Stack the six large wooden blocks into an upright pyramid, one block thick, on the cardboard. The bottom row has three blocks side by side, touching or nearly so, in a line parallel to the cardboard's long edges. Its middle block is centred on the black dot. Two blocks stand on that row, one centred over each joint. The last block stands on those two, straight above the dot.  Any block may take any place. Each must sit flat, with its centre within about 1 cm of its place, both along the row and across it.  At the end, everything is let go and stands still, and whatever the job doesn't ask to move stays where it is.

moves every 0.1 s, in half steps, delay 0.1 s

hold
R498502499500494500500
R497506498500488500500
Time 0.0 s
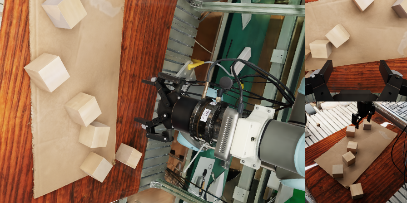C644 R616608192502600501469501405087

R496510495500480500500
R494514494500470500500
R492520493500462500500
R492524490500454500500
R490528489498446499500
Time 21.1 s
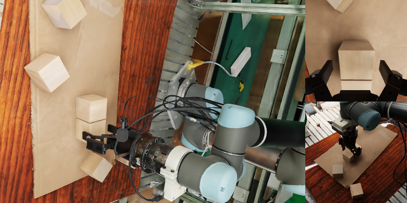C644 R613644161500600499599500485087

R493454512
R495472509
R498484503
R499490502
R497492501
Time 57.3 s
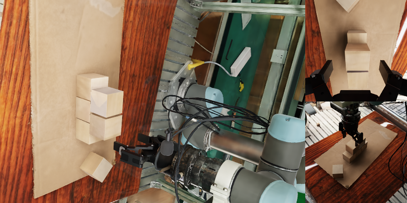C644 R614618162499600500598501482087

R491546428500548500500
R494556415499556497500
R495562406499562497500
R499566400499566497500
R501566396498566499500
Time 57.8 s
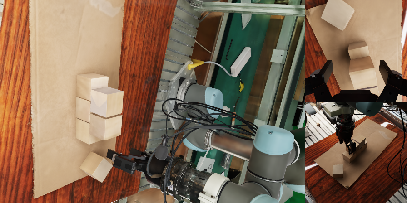C644 R612624151499600500591501458087

R505566396500566500500
R509564398500564500500
R509560406500560500500
R512552417500552500500
R512544433498544499500
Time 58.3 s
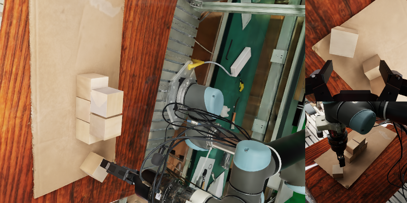C644 R613633136499600500572501431087

R511534451498532499500
R508524467499520497500
R505516480499512497500
R503510490501506498500
R503508495
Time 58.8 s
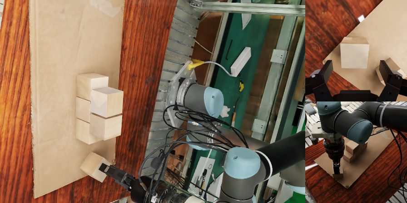C644 R614637129499600500560500420087

R501506498
R501506498
R501504498
R500504500
hold
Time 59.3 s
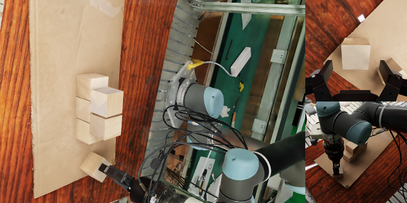C644 R614638128500600501559501419087

hold
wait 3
R500510500
R500522500
R501534498
R501542498500498500500
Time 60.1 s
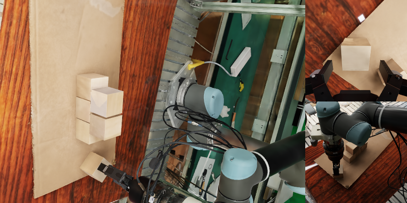C644 R614639128500600501559501420087

R501546498
R499548497
R499550497
R499538497
R499530497
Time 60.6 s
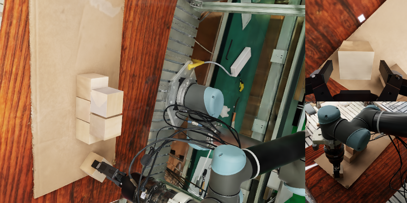C644 R614646128500600501560501420087

R501522498
R501514498500498500488
R501508498500498500488
R501504498500498500460
R501502498500500500460
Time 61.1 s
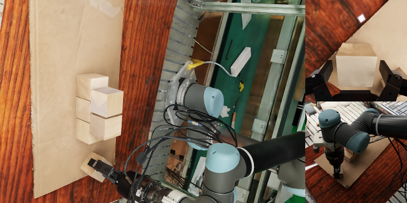C644 R614649128500600501560501420087

R501502498500500500460
R501502498500500500460
R501500498500500500460
R500500500500500500460
R500482500500500500460
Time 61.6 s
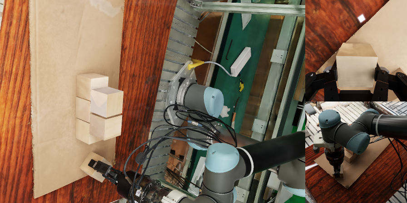C644 R614649128500600501561501420059

R500464500500500500460
R501436505
R497410512
R498394527
R498384538
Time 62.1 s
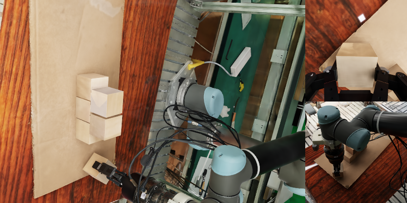C644 R614644128500600501561500421059

R499378553
R500376563
R501376573
R502376583
R501396573
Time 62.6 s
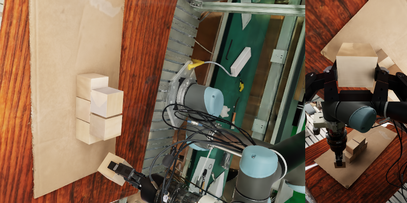C644 R614627136500600501561500421059

R501416561
R502442540
R501464526
R501478514
R500486507
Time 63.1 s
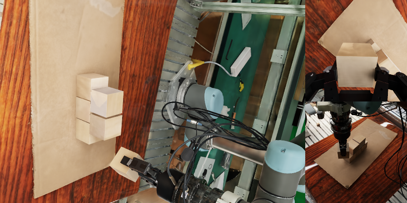C644 R614616144500600501561500421059

R500490504
R499492502
R499494502
R499496502
hold
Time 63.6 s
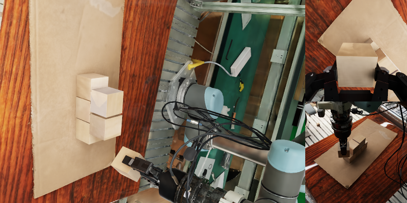C644 R614615145500600501561501421059

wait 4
R501502503500498500490
R499502509500492500490
R498502522500484500490
R497502537500474500490
R497502552500464500490
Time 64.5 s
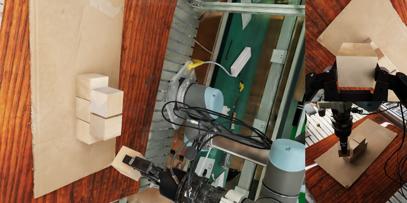C644 R614614146500600501563501422059

R496502565500454500490
R497504577498446499490
R498504587498440499490
R499504592498436499490
R503504594500434500490
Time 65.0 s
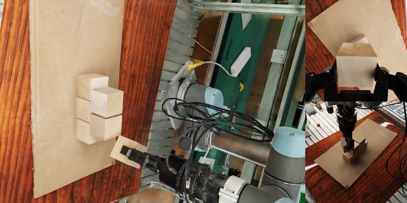C644 R614614156499600500580501440059

R504504593500434500490
R506504589500438500490
R506504585500442500490
R505504575500448500490
R506504561500458500490
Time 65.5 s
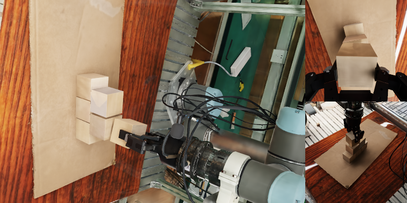C644 R615614169499600500595501469059

R506504545501468498490
R503504530501480498490
R502504517501488498490
R501504510
R501502505
